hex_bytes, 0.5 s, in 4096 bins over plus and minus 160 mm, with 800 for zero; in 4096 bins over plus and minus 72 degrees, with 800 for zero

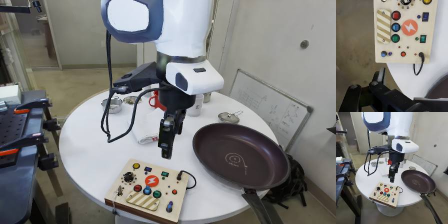R 30 290 341, 0 100 0, 29 0 96, 88. Camera 474, 3 51 86, 100 -7 0

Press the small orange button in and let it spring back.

done
